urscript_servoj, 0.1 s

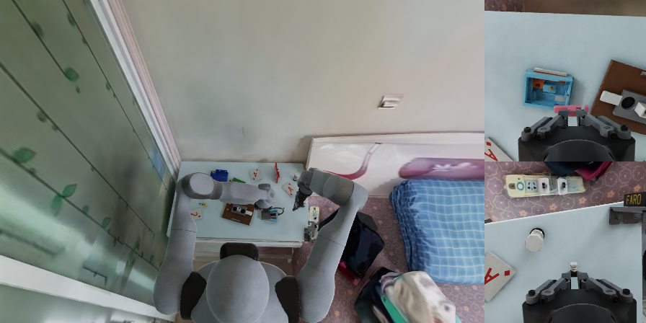R joints 52 68 -138 77 -103 3 42, 496 -270 62, -11 16 -98, -98 12 13, 11. L joints -40 -91 99 -83 0 0 50, 486 -92 68, 24 0 -97, -6 100 -1, 13. Camera -103 -24 1396, 56 3 -83, 3 -100 -2
servoj([0.9057, 1.1786, -2.4131, 1.3430, -1.7933, 0.0496, 0.7298]) # right
rq_move(224) # right
servoj([-0.6924, -1.5940, 1.7220, -1.4409, -0.0033, -0.0024, 0.8776]) # left
rq_move(218) # left

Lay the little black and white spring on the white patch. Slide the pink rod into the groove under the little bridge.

rq_move(255) # right
servoj([-0.6373, -1.6001, 1.6734, -1.4151, 0.0935, -0.0352, 0.8997]) # left
rq_move(255) # left
